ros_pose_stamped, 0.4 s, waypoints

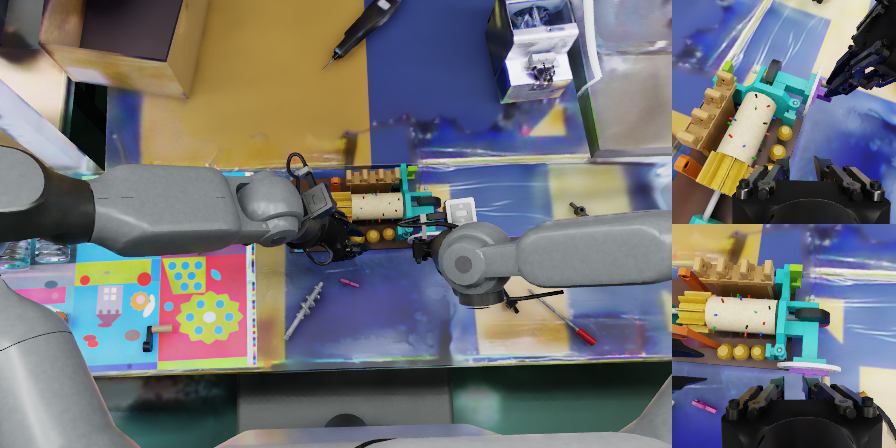R 374 -146 114, 30 7 -95, 12 -99 -4, 23. L 379 -34 117, 6 -53 -85, -93 -33 14, 29. Camera 136 23 1135, 26 -1 -96, -3 -100 0
right_pose: {position: {x: 0.3739, y: -0.1457, z: 0.1143}, orientation: {x: -0.987, y: -0.054, z: -0.151, w: 0.029}}
right_gripper: {position: 0.0226}
left_pose: {position: {x: 0.3790, y: -0.0339, z: 0.1171}, orientation: {x: 0.795, y: -0.540, z: 0.179, w: 0.212}}
left_gripper: {position: 0.0292}

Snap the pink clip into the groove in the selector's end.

right_pose: {position: {x: 0.3533, y: -0.1406, z: 0.1051}, orientation: {x: -0.977, y: -0.110, z: -0.178, w: 0.039}}
right_gripper: {position: 0.0234}
left_pose: {position: {x: 0.3433, y: 0.0033, z: 0.1154}, orientation: {x: 0.838, y: -0.483, z: 0.157, w: 0.201}}
left_gripper: {position: 0.0294}
